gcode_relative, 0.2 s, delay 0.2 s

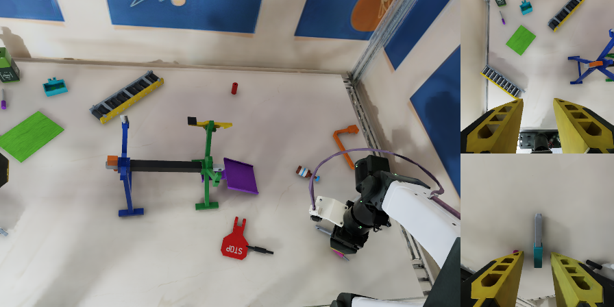R 192 -368 16, -3 -4 -100, 86 -51 0, 37. L 253 316 241, 47 0 -88, 0 -100 0, 42. Camera -1 -2 699, 53 -14 -84, -8 -99 12

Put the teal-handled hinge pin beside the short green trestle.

T1 G91 G1 X0.3 Y-0.1 Z-0.1 A0.0 B0.0 C0.0 S34.5
T2 G91 G1 X0.0 Y0.0 Z0.0 A0.0 B0.0 C0.0 S41.7
